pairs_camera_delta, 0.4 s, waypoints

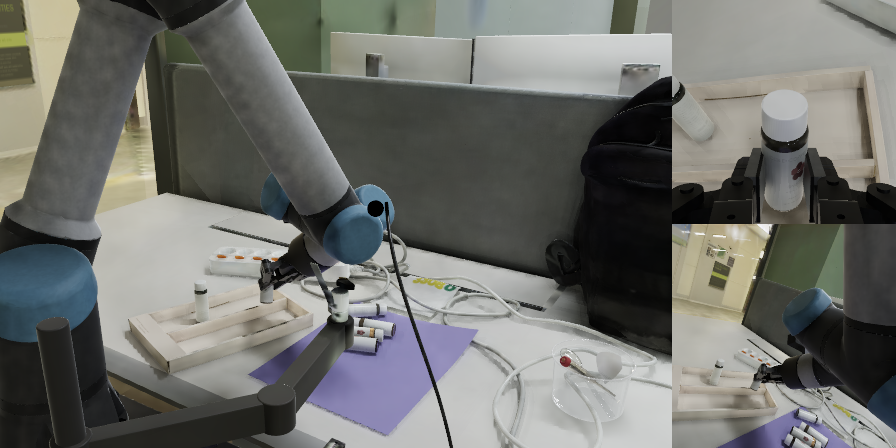R -115 104 1161, -59 44 67, 75 0 66, 20. Camera 566, 0 -94 -33

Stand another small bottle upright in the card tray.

position x=-73 y=-14 z=+33 rotation rx=+17.0 ry=-8.8 rz=-4.4 grip=-20
